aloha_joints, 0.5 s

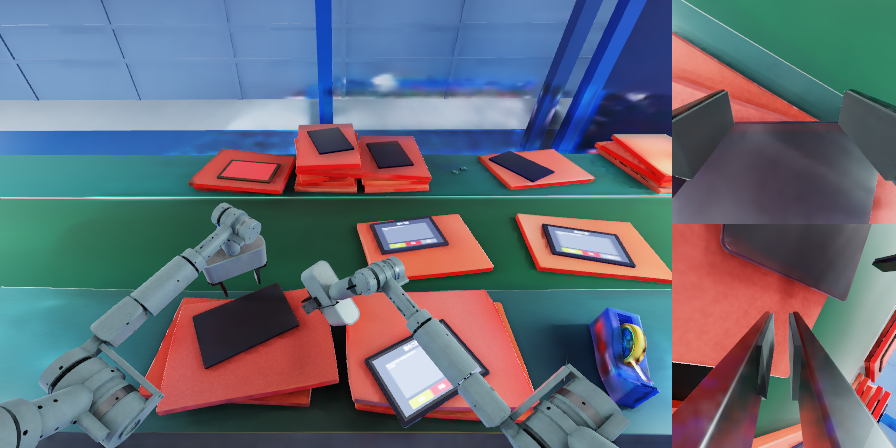R joints 152 -100 -124 -50 29 61 -103, 650 75 84, 44 43 -79, 57 55 61, 11. L joints -142 -95 125 -59 -8 90 -61, 707 271 89, 19 10 -98, 48 -88 0, 85. Base. Camera 117 0 807, 77 0 -64, -1 -100 -1
[-2.481, -1.662, 2.179, -1.034, -0.133, 1.574, -1.057, 0.97, 2.652, -1.739, -2.172, -0.881, 0.500, 1.067, -1.791, 0.12, 0.000, 0.000, 0.000]

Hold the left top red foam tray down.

[-2.486, -1.661, 2.174, -1.016, -0.134, 1.562, -1.058, 0.98, 2.652, -1.747, -2.174, -0.855, 0.504, 1.045, -1.803, 0.11, 0.000, 0.000, 0.001]
